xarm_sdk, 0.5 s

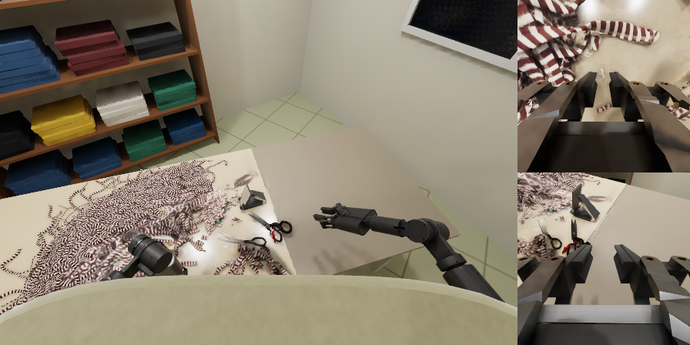R 544 -224 176, 53 49 -70, 67 -74 -1, 31. L 347 325 27, -1 -1 -100, 20 -98 0, 18. Base. Camera 120 0 943, 64 2 -77, 0 -100 -2
right.set_servo_cartesian([544.2, -224.4, 176.3, -179.5, -46.0, 42.0])
right.set_gripper_position(344)
left.set_servo_cartesian([347.0, 324.6, 27.3, 179.7, 0.4, 11.7])
left.set_gripper_position(202)
base.move(0.0, 0.0, 0.0)

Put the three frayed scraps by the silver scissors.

right.set_servo_cartesian([544.2, -224.4, 176.4, -179.5, -46.1, 42.0])
right.set_gripper_position(347)
left.set_servo_cartesian([343.6, 324.0, 22.7, 180.0, 0.6, 18.9])
left.set_gripper_position(221)
